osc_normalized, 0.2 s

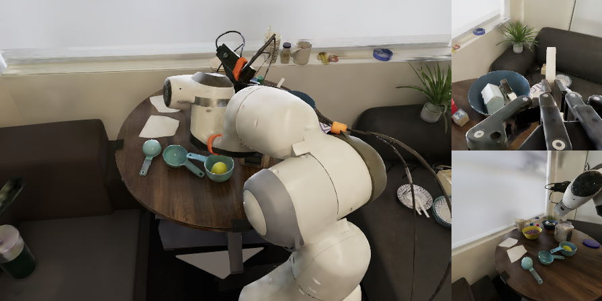R 566 -21 250, 43 -84 -34, -89 -45 0, 11. Camera -306 171 897, 70 -4 -71, -6 -100 0

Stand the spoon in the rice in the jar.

[-0.010, 0.022, -0.096, 0.000, 0.000, 0.000, 0.99]
